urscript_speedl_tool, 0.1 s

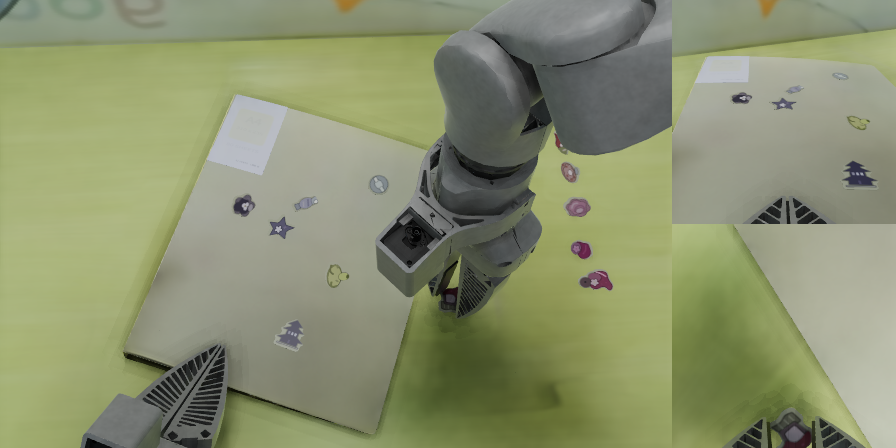R 110 770 380, 0 100 1, -68 -1 73, 23. L -111 790 322, 32 42 85, 94 0 -35, 0. Camera 817, 0 86 51, 100 0 0

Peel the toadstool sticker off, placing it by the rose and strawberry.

speedl(in_tool([-0.079, -0.082, 0.015, 0.00, 0.00, 0.00]), a=5) # right
rq_move(214) # right
speedl(in_tool([0.000, 0.000, 0.000, 0.00, 0.00, 0.00]), a=5) # left
rq_move(255) # left
